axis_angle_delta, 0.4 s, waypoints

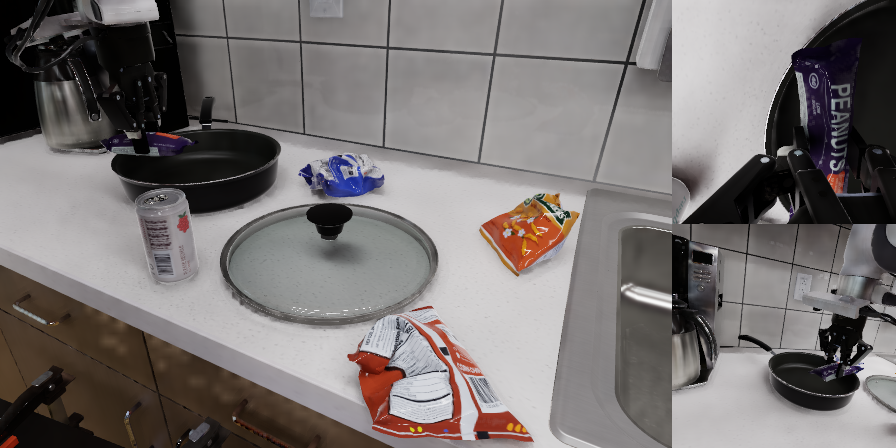R 515 172 109, 4 0 -100, 99 16 4, 32. Camera -10 -328 323, 82 31 -47, 35 -94 -1

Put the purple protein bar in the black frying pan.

position: 13.3 -0.8 -2.4; rotation: 0.04 0.91 0.42 2.7; gripper: 0.0
